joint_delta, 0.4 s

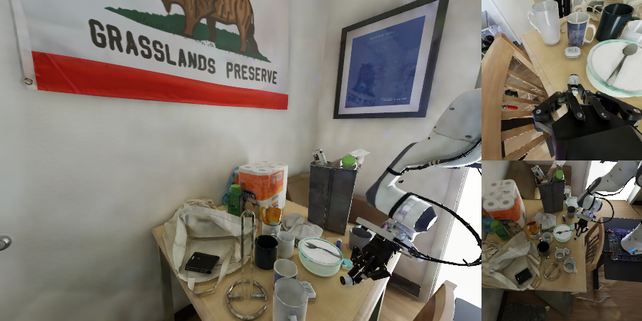R joints -21 22 -6 -141 73 128 29, 430 -56 54, 28 68 -68, 87 -47 -11, 22. Camera 262 582 563, 77 -60 -20, -61 -79 2

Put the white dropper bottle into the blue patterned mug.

R499472494482472486527478
